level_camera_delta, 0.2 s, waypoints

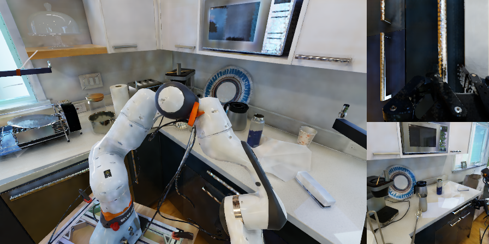R 297 685 506, 38 44 81, 36 -88 31, 36. Camera 626, 0 47 88, 100 0 0

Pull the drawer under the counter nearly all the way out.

R508512511497501501499
